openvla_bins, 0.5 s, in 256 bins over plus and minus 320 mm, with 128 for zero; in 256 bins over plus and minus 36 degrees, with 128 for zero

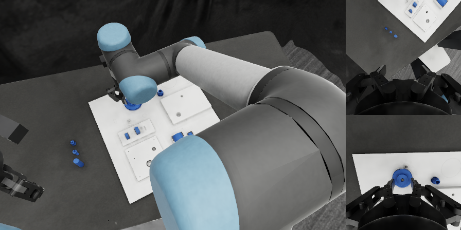R -140 -61 827, -1 42 91, 89 -41 20, 43. L -293 129 463, 0 45 89, 91 37 -19, 85. Camera 774, 0 -43 -90

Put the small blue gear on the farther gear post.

137 124 129 128 128 128 128 128 128 128 128 128 128 254
